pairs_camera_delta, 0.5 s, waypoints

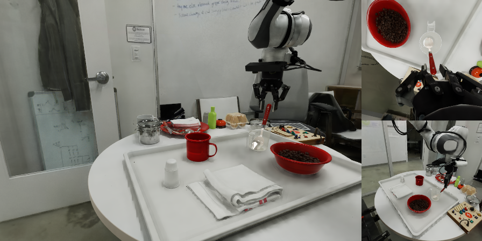R 346 -50 775, 0 97 26, -68 -19 71, 40. Camera 311, -1 -97 -25

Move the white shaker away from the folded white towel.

position x=-22 y=-35 z=-26 rotation rx=-0.1 ry=-4.7 rz=-1.2 grip=-1
